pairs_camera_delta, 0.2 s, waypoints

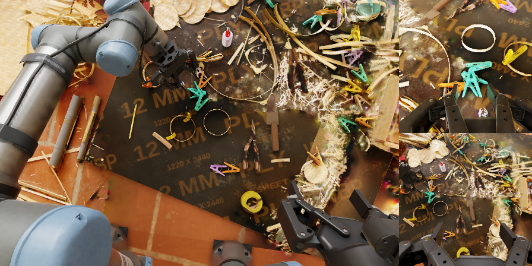R 189 87 330, 11 -47 88, 99 12 -7, 88. L -30 -165 714, 50 42 76, -73 68 10, 50. Camera 763, -6 -1 -100

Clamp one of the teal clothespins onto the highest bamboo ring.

L: position x=+1 y=-2 z=+17 rotation rx=-0.1 ry=+0.3 rz=+0.1 grip=+1
